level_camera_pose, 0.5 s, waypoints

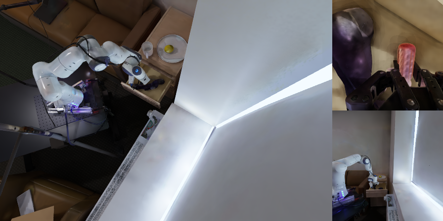R -207 1620 669, 2 97 24, 7 -24 97, 29. Camera 1452, 0 98 22, 100 0 0
R448905417502597524507476597029

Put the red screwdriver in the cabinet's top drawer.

R448905417502597524507476597050
